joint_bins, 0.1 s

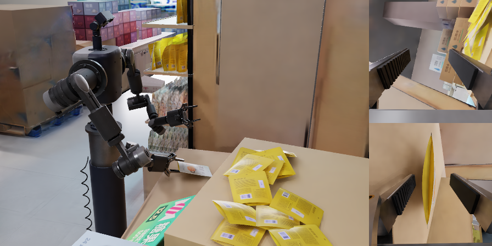R joints -58 85 -12 -88 -42 54 4, 389 77 59, 71 61 -35, 30 18 94, 59. L joints -90 -61 159 -103 121 53 -47, 474 129 349, 82 -45 37, 25 -30 -92, 65. Camera 615 -1772 988, -10 93 -34, 99 11 0

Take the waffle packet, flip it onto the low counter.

127 126 127 125 126 130 128 210 128 128 128 128 128 128 128 224
